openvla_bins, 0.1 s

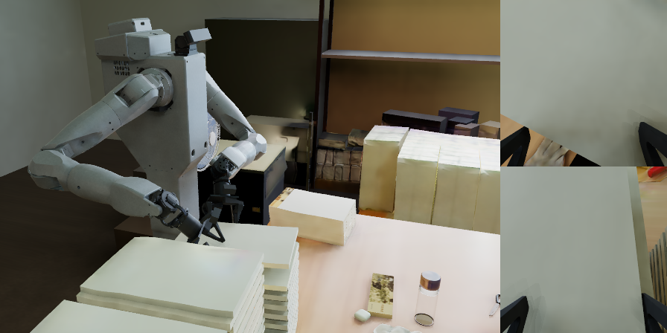R -96 248 1375, 73 64 26, -15 51 -85, 90. L -92 195 1579, 7 89 -45, -95 -9 -31, 90. Camera 1098, 0 -94 -34

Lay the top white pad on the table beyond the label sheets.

127 129 127 128 129 129 253 129 129 129 129 128 128 253
